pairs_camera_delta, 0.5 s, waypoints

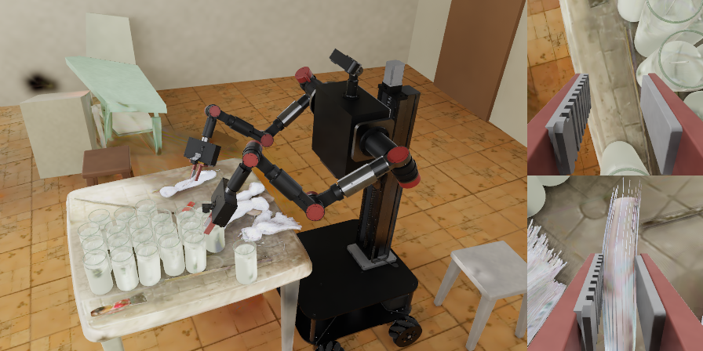R -294 7 1971, -29 96 3, -87 -28 40, 16. L -184 170 1527, -50 75 43, -12 -55 83, 27. Camera 1265, 0 -83 -56

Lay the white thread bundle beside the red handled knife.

R: position x=-12 y=+109 z=-7 rotation rx=-0.2 ry=-3.0 rz=-2.6 grip=-16 | L: position x=+1 y=+2 z=+1 rotation rx=+0.1 ry=+0.4 rz=-0.2 grip=+1
